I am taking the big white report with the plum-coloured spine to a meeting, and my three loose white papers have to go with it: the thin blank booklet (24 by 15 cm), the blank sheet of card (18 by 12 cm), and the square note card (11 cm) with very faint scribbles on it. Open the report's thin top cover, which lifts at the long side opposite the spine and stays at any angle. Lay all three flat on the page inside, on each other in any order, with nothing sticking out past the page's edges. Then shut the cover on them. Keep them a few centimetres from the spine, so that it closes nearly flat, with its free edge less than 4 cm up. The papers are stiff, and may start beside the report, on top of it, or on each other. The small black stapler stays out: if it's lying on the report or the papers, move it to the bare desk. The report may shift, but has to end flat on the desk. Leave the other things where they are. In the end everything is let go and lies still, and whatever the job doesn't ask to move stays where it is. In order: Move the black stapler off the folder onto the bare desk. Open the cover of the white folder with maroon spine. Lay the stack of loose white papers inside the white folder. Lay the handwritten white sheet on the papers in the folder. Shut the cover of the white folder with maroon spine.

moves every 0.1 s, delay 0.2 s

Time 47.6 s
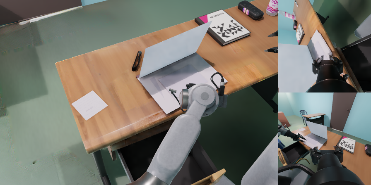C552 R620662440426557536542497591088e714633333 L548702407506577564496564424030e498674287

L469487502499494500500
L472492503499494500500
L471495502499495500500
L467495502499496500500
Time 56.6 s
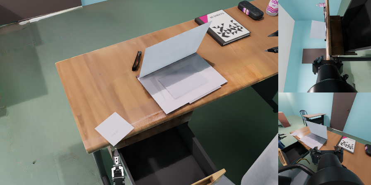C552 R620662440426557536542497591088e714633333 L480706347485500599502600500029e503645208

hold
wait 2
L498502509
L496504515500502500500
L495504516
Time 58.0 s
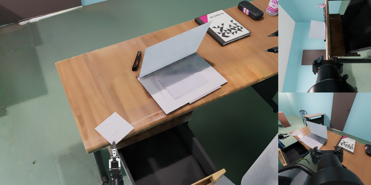C552 R620662440426557536542497591088e714633333 L478707357489499599502600501029e503653213

L499501504
hold
hold
hold
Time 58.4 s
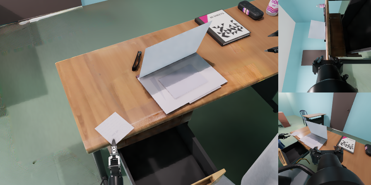C552 R620662440426557536542497591088e714633333 L477707358490499599502600501029e503654214

L500501500499501500471
L500501500499501500471
L499499499500500501481
hold
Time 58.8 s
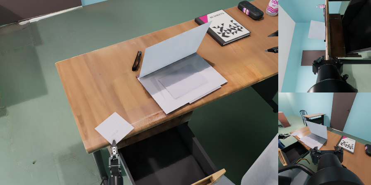C552 R620662440426557536542497591088e714633333 L477707359490500600502600500001e503654214

L500495499
L500491499
L502480502
L504472503
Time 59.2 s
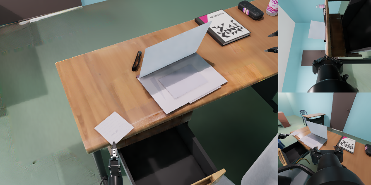C552 R620662440426557536542497591088e714633333 L477706358490500600502600500001e502652213

L512464509
L518462513
L515473510
L507488504
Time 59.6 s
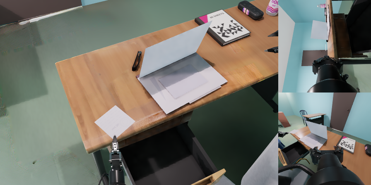C552 R620662440426557536542497591088e714633333 L480694361490500599501600500001e501647211

L500499500
hold
hold
hold
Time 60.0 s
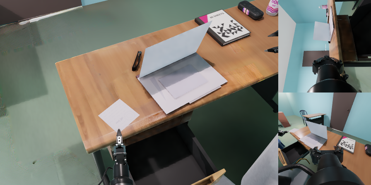C552 R620662440426557536542497591088e714633333 L482691362490500600501600501001e501647211

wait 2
L512498509
L524496518
L526494519
L525494520
L527495522
L533493525
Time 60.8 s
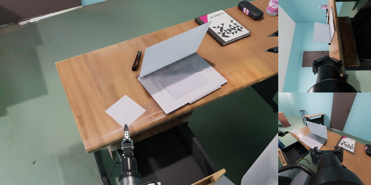C552 R620662440426557536542497591088e714633333 L489691368490500599501600500001e502650213

L522495516
L522495516500502499500
L525497520
L532493525500502500500
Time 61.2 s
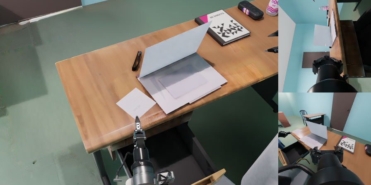C552 R620662440426557536542497591088e714633333 L499690376490501600502600499001e504658217

L522495517
L522494517499502500500
L526497520498502500500
L533493525499503499500
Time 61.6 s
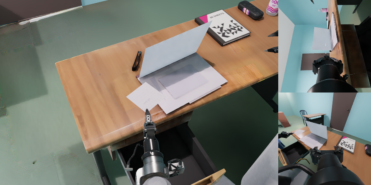C552 R620662440426557536542497591088e714633333 L508689383492504600501600496001e505664222

L521496517
L521495517499503500500
L526498520497503501500
L532495525498504500500
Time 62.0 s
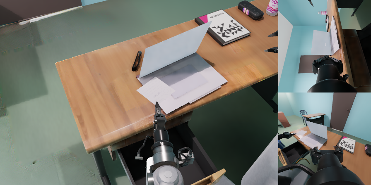C552 R620662440426557536542497591088e714633333 L516688390495506600502600494001e506670227

L522495516
L520497516499502500500
L526500520497503501500
L533498525497504500500
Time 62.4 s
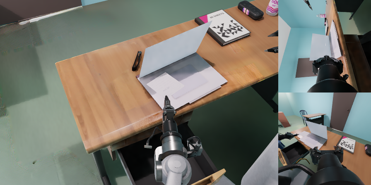C552 R620662440426557536542497591088e714633333 L526689397498510599501599490001e507675236

L520498517498503500500
L520500516497504500500
L522504518496505501500
L525501519497505500500
